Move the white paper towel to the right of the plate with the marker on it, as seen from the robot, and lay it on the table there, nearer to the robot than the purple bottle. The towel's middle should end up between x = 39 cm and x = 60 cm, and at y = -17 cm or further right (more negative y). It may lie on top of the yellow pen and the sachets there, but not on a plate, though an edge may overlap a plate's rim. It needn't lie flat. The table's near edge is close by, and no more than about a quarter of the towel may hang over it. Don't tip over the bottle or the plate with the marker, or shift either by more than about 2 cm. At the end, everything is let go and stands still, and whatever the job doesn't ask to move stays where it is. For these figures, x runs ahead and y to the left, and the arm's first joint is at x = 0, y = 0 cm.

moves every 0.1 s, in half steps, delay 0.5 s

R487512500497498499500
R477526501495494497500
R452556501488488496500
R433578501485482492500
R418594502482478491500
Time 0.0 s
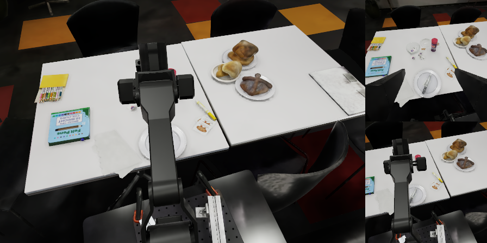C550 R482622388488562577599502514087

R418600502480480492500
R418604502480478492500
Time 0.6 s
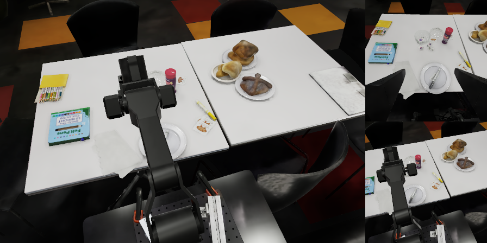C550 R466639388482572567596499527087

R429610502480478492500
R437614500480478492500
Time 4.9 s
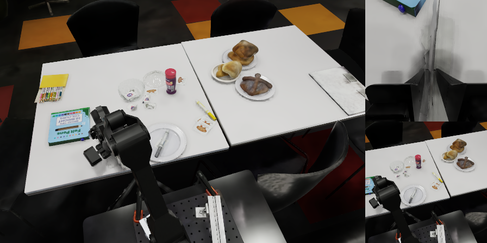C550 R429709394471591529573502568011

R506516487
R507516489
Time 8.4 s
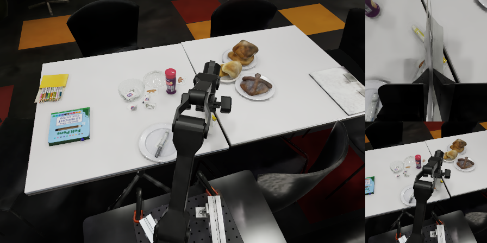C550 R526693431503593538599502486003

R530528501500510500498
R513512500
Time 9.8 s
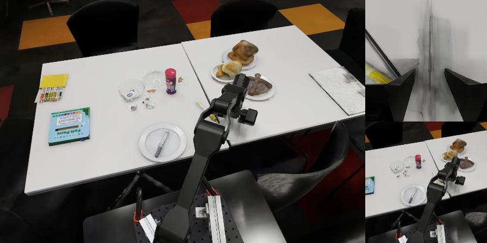C550 R553708434512592536593503463053

hold
hold
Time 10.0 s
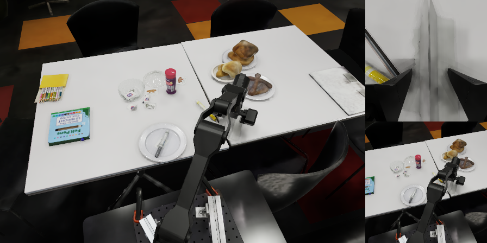C550 R553708434512592536593503463061

hold
R499488498
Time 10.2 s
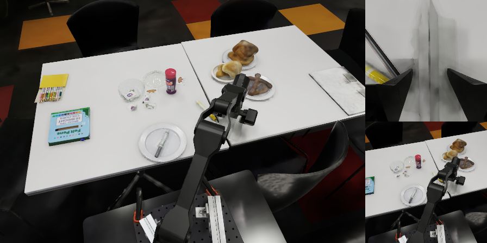C550 R553708434512592536593503463060

R499478498
R497452492
R496428487
R489416474
R484416465
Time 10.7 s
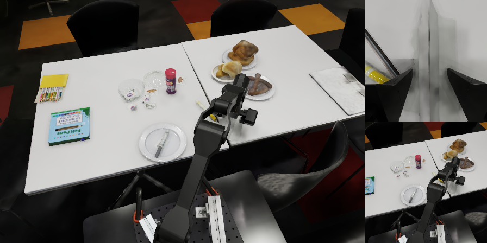C550 R553708434512593536593503463060

R484434463
R485448467
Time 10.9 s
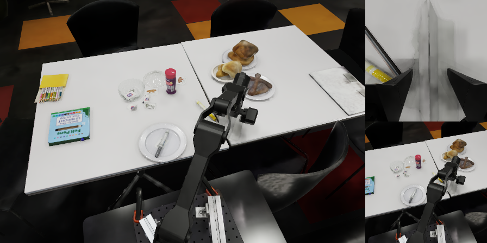C550 R553705434512593536593503463060

R488466477
R492480484
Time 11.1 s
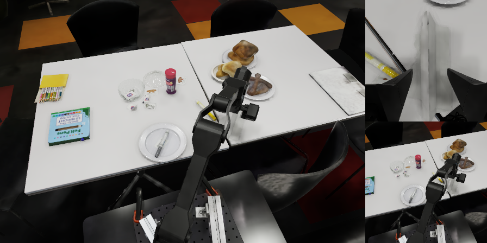C550 R552697432512592536593503463060

R496490493
R499496498
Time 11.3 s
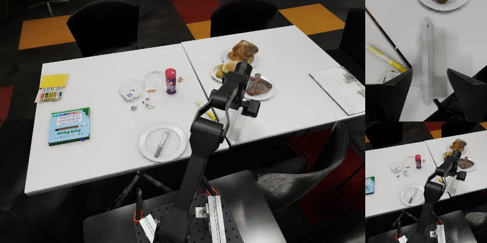C550 R550689429512592536593503463060

hold
hold
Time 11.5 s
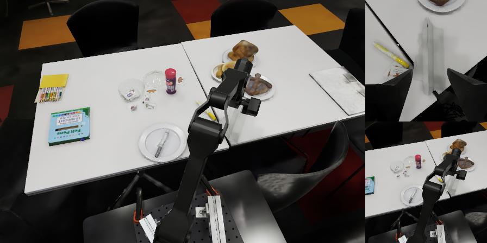C550 R549685426512592536593503463060

hold
hold
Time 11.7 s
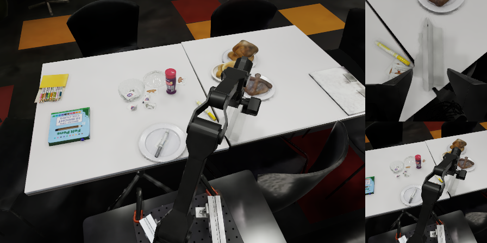C550 R548683424512592536593503463060

hold
hold
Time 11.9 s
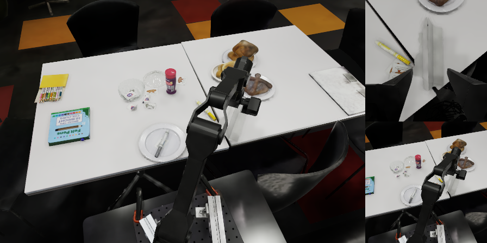C550 R548683424512592536593503463060

hold
hold
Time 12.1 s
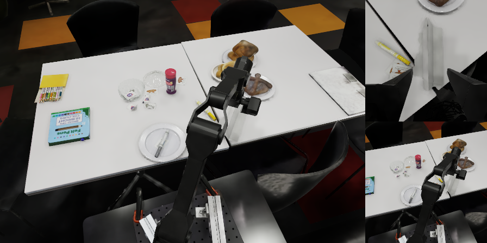C550 R548683424512592536593503463060

hold
hold
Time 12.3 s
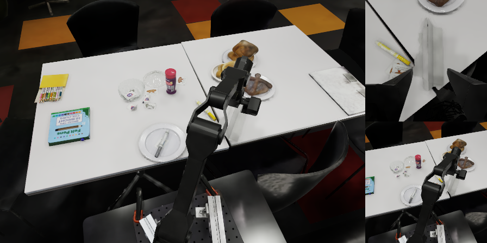C550 R548682424512592536593503463060

hold
hold
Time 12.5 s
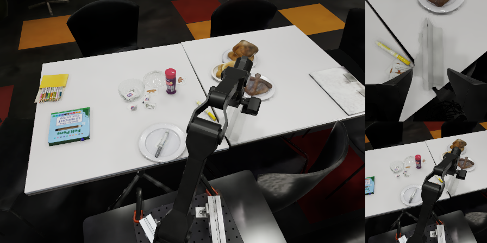C550 R548682424512592536593503463060

hold
hold
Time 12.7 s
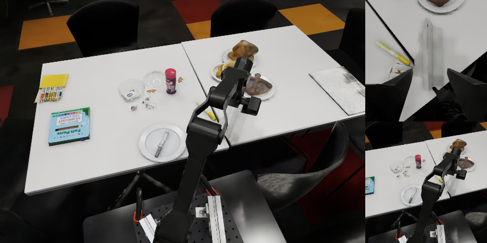C550 R548682424512592536593503463060

done
